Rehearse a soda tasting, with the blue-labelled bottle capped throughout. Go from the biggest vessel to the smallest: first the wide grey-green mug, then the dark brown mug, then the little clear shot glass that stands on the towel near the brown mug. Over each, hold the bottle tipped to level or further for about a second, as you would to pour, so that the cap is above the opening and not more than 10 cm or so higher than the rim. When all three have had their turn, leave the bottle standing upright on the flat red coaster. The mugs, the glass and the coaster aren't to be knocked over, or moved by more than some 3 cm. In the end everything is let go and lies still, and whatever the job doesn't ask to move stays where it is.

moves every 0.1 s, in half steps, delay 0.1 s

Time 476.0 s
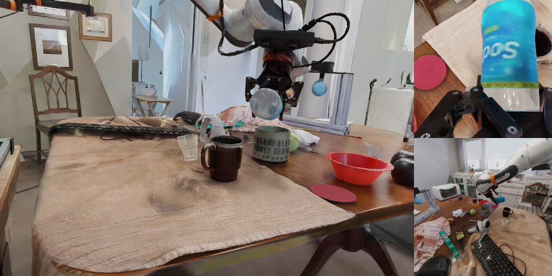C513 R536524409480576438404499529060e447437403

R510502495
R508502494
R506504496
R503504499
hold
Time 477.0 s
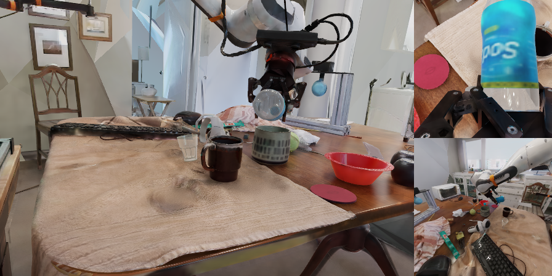C513 R538524409480576438404499529060e448438402

R468480459
R446470435
R422462407
R403458388
R385466374505500498490
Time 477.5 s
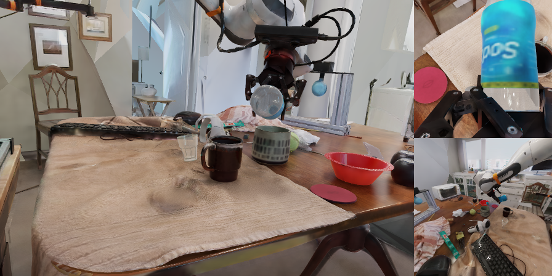C513 R534522400479575437404498529060e445430398

R371476366506500496490
R363496364504500495490
R360510365505500493490
R368524378505500493490
R377530392505502493490
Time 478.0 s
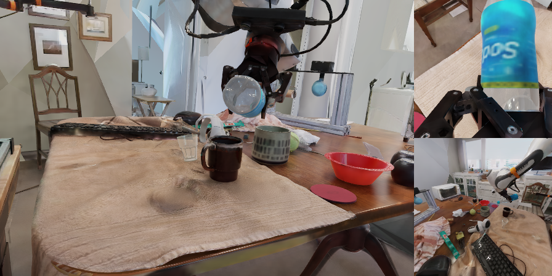C513 R518519377479574437404497529060e434410387

R400526421506502494490
R422522444507502492490
R447512469505502491490
R465504486505502491490
R475500493505502491490
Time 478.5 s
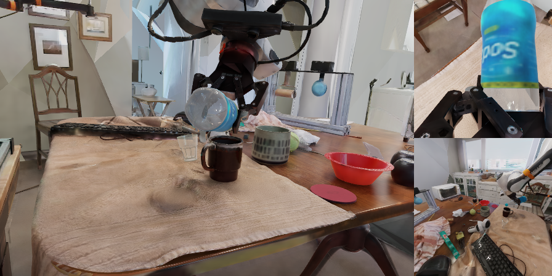C513 R506524364478574437404496528060e427402381

R480498495505502491490
R482498496505502491490
R483500494505502491490
R481500493504502495490
R481500493
